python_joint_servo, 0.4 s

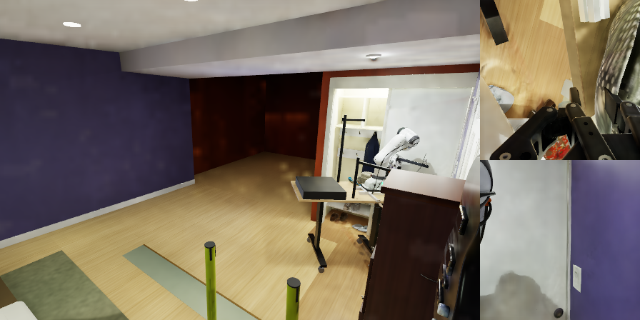R joints 136 -30 -109 -164 -12 151 -32, 236 -138 65, 14 51 -85, 21 82 53, 31. Camera -2634 1396 1067, 96 5 -26, 5 -100 0
arm.servo_j([2.370, -0.520, -1.906, -2.870, -0.209, 2.629, -0.567])
arm.gripper.move(0.031)

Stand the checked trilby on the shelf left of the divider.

arm.servo_j([2.530, -0.541, -2.050, -2.878, -0.215, 2.717, -0.563])
arm.gripper.move(0.030)
